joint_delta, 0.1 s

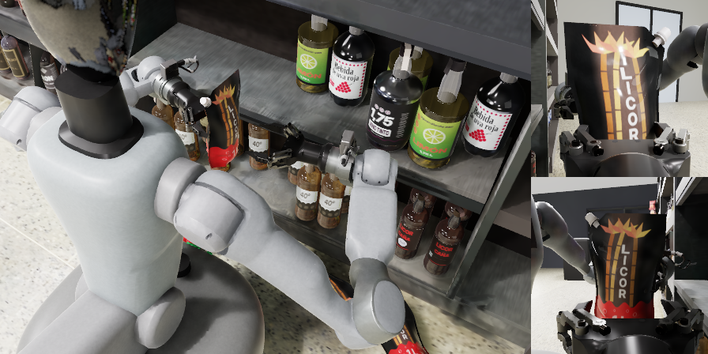R joints -42 36 9 100 54 -5 -80, 342 -76 579, -18 98 0, 98 18 0, 97. L joints 34 -43 1 -101 -51 10 77, 327 0 582, -29 -96 -1, -96 29 3, 83. Camera -429 -575 1427, 58 35 -73, 52 -86 0

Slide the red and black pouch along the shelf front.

R499499500499502500500500 L473500517504489486501460
